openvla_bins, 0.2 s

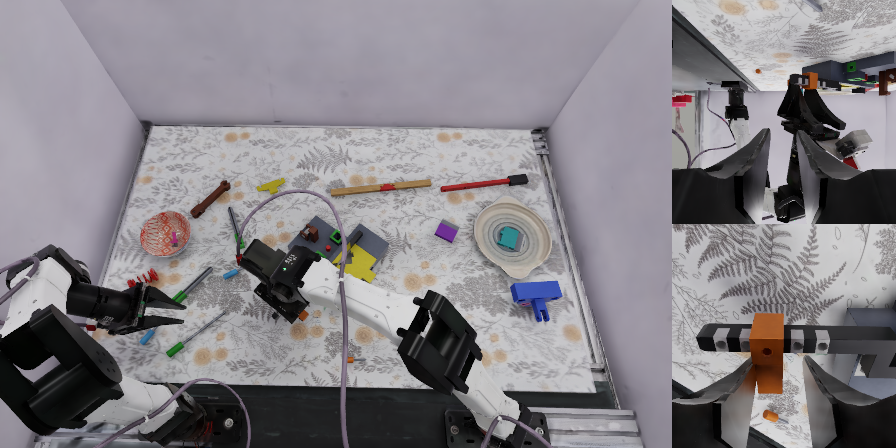R -83 178 867, -18 32 93, 61 -70 36, 36. L -314 178 785, 64 36 68, 1 -89 46, 23. Camera 909, 0 -46 -89

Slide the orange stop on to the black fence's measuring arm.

129 127 129 128 128 128 97 128 128 128 128 128 128 62
